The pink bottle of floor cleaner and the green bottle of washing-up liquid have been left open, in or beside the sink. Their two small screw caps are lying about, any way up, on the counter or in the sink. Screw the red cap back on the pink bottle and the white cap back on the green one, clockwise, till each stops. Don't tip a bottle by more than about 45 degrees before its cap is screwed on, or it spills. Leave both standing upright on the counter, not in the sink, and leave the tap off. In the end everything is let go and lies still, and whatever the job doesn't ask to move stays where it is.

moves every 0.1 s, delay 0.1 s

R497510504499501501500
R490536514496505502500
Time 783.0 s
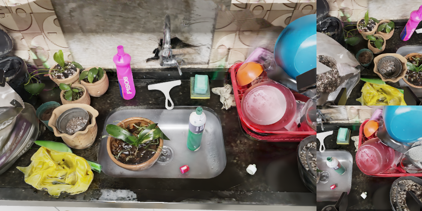C551 R584602342503587549600499497088 L400600350501587549600502494088

R479575524491511505500
R468619530487517507500
R473605524488515506500
R469633517486519506500
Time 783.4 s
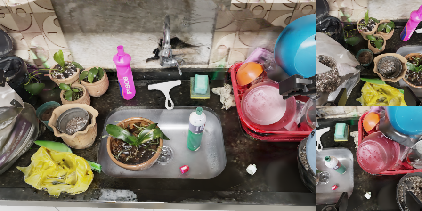C551 R579621348503591542599503487088 L400600350501587549600502494088

R478601508489514504500
R476625497487519503500
R478641483485522502500
R484616483488518501500
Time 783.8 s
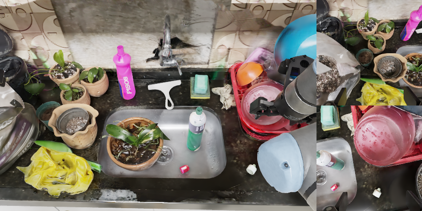C551 R573645350505594533597504475088 L400600350501587549600502494088

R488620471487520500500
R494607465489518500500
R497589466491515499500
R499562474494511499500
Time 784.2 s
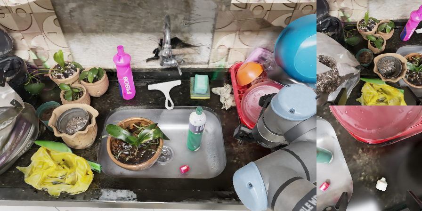C551 R570674344509597521591501459088 L400600350501587549600502494088

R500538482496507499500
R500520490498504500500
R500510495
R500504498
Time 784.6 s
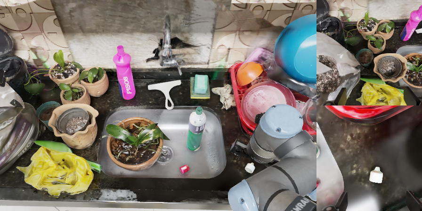C551 R570686339511598517588499452088 L400600350501587549600502494088

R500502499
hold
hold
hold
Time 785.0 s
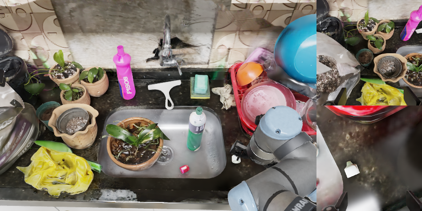C551 R570687339510598516588499452088 L400600350501587549600502494088

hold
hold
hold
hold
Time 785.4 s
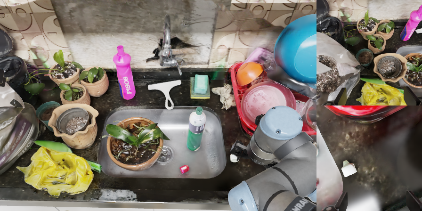C551 R570687339510598516588499452088 L400600350501587549600502494088

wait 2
R498503503500497500500
R492511512500490499500
R486523522501481499500
R480534531501472499500
R477543535502466499500
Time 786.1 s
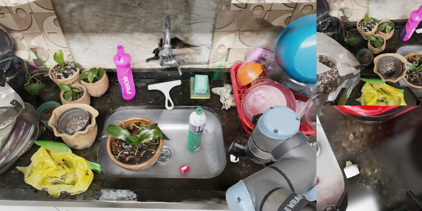C551 R568689341510598517591498458088 L400600350501587549600502494088

R477545532502465498500
R482539526502471498500
R488528517502479499500
R493517509501487499500
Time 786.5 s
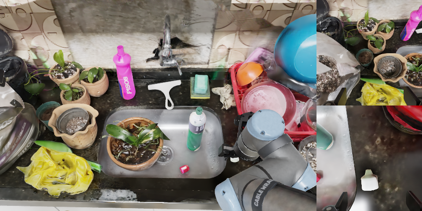C551 R563700350505598521599498487088 L400600350501587549600502494088

R496510504500493500500
R498505501500497500500
R499503500
hold
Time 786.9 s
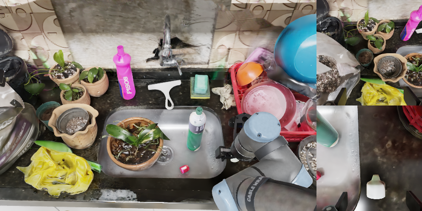C551 R562702351504597522600497492088 L400600350501587549600502494088

hold
hold
hold
hold
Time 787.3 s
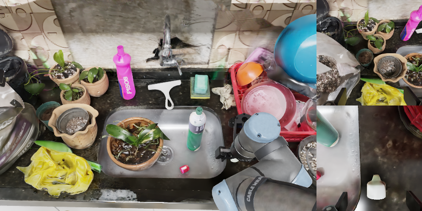C551 R562702351504597522600498493088 L400600350501587549600502494088

hold
R500500500500501500460
R499501501500502500460
R499501501500502500460
hold
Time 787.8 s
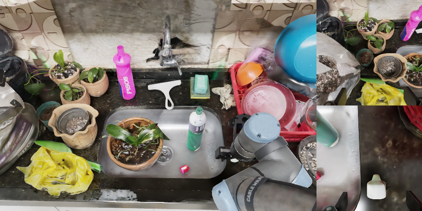C551 R561703351504598522600498491079 L400600350501587549600502494088

R500501501500501500460
R500500501500500500460
R500500501500500500460
R500499501500500500460
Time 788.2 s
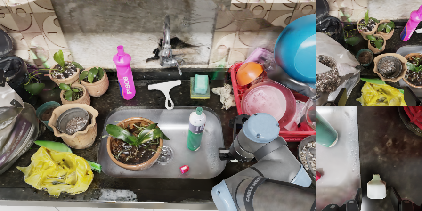C551 R561703351504598521600498491043 L400600350501587549600502494088

R500489501503499499460
R500479501505499499468
R500458501511497497473
R501441500516496496473
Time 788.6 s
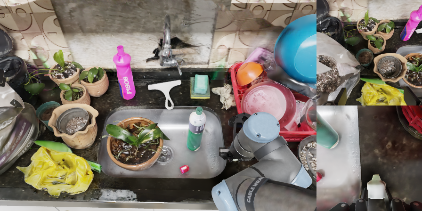C551 R561701351505597524600497491027 L400600350501587549600502494088

R500426500520495495473
R500417500522495495490
R489416502524495495490
R479417503524494494490
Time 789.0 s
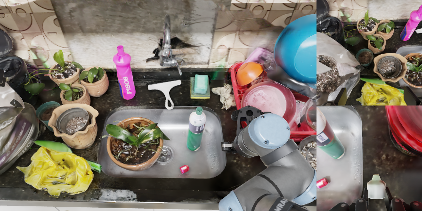C551 R561684352507592538600495494027 L400600350501587549600502494088

R465422505525494494490
R455426506525494494490
R448429507525494495490
R443430508525494495490
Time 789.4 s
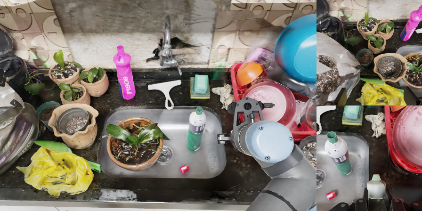C551 R552663353509580559599490498027 L400600350501587549600502494088

R440430508525494495490
R439430507525494495490
R453447505520496496490
R453446504520495496490
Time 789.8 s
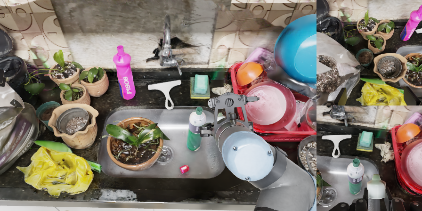C551 R540649355510568573599486500027 L400600350501587549600502494088

R453444503520495496490
R458447502522495495490
R463450501523494495490
R474464500518496496490
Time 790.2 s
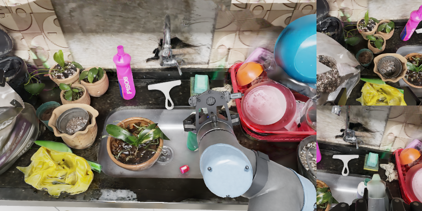C551 R529636356509554583598482501027 L400600350501587549600502494088

R484476499513497498490
R491487499507498499490
R496495499504499499490
R499498499
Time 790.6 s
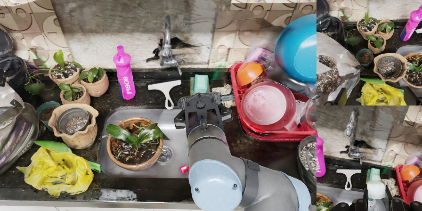C551 R524628356507543590598480502027 L400600350501587549600502494088

hold
hold
hold
hold
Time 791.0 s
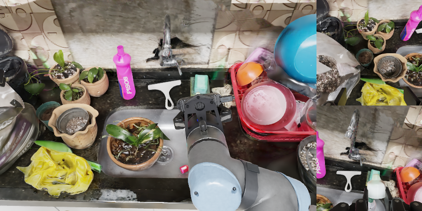C551 R524628356507542590598479502027 L400600350501587549600502494088

hold
L502499502499502500500
L509496507498506499500
L520492515495513497500
L535488525492521495500
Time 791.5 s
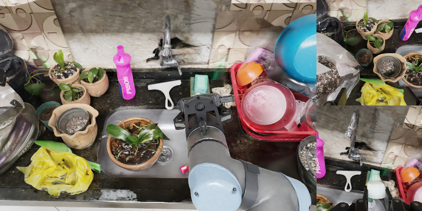C551 R524628356507542590598479502027 L400600351502587549600502492088

L551485535488530493500
L569484544485539492500
L587486551481546491500
L606491554479552491500
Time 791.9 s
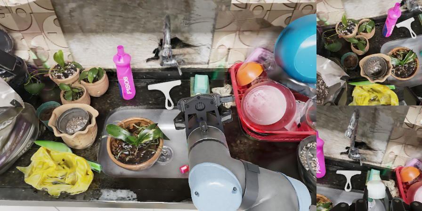C551 R524628356507542590598479502027 L411597359517591538595495470088

L624498553477557490500
L601502539482544493500
L614509533481546493500
L627517525480548493500
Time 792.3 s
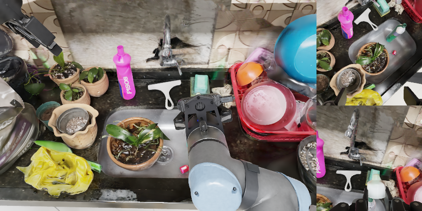C551 R524628356507542590598479502027 L440595372536593508571479433088

L603515517484538495500
L619523509482542494500
L630530498480544495500
L605526495484535496500
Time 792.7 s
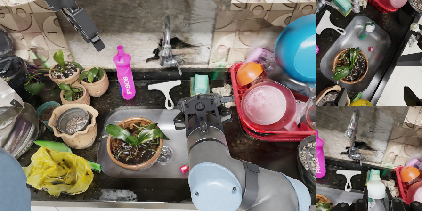C551 R524628356507542590598479502027 L464599376538591484546466418088

L616532485483538496500
L619537474482538496500
L594530477486530497500
L595533469486530498500
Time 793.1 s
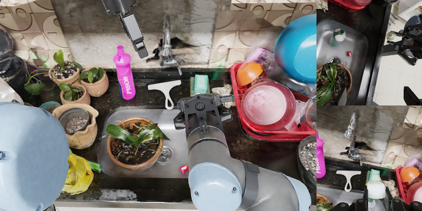C551 R524628356507542590598479502027 L495607373531585457514451414088

L588533465487527498500
L580532464488525499500
L564527469490520499500
L543519478493513500500
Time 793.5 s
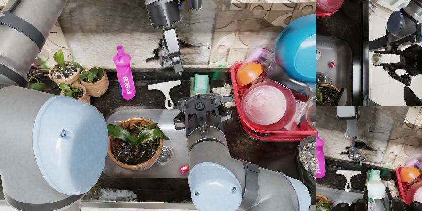C551 R524628356507542590598479502027 L513614366522580444496443418088

L526511486496508500500
L513506493498504500500
L507503496
L503502498
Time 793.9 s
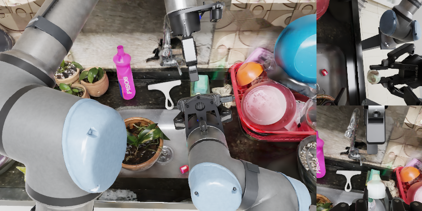C551 R524628356507542590598479502027 L521617362517577439489439421088

L502501499
hold
hold
hold
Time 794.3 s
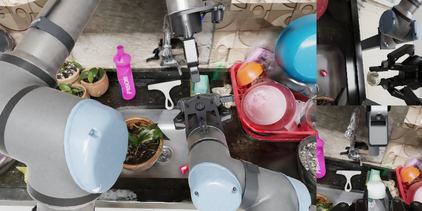C551 R524628356507542590598479502027 L522618362517577438489439421088

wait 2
L501505497
L504517487
L507529477
L508531473
L506525477
L504516484
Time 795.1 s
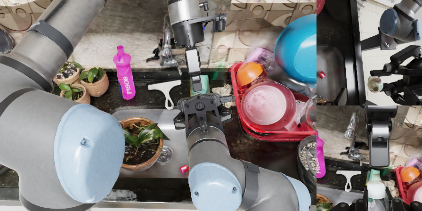C551 R524628356507542590598479502027 L523623358517577438489439421088

L502509491
L501504495
L500501498
hold
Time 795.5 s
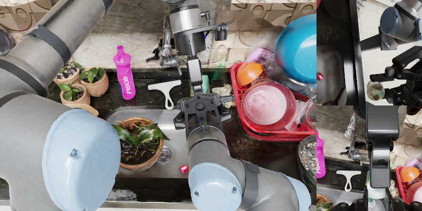C551 R524628356507542590598479502027 L524626355517577438489439421088

hold
hold
hold
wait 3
L500501499500500500460
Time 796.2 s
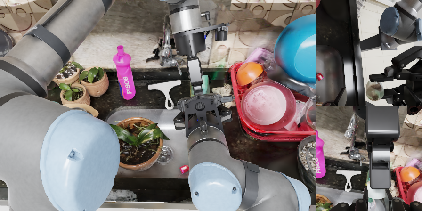C551 R524628356507542590598479502027 L524626355517577438489439421088

L499501499500500500460
L499501499500500500460
hold
L500501500500500500460
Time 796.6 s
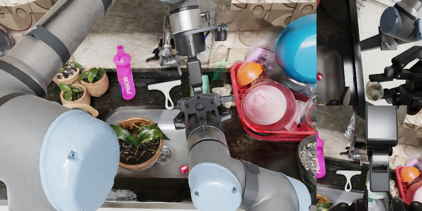C551 R524628356507542590598479502027 L524626354517577438489439421071

L500501500500500500460
L500501500500500500460
L500501500500500500460
L500500500500500500460
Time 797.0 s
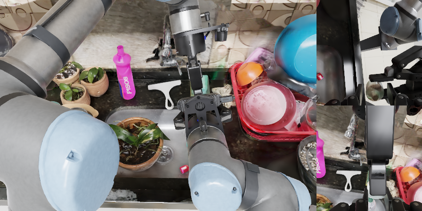C551 R524628356507542590598479502027 L524627354517577438489439421031

L500500500500500500470
R500501500500500500540 L500500500499500500473
R500501500500500500540 L500500500499500500473
R500501500500500500540 L500500500499500500473
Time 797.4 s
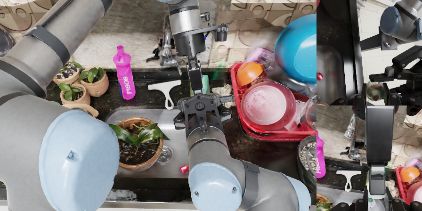C551 R524628356507542590598479502027 L524627355517577438489439421028

R500501500500500500540
R500501500500500500540
R500501500500500500540
R500500500500500500529
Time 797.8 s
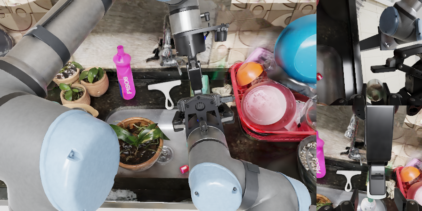C551 R524628356507542590598480502063 L524626354517576438489439422028

R500500500500500500519
R500500500500500500519
R500500500500500500511
hold
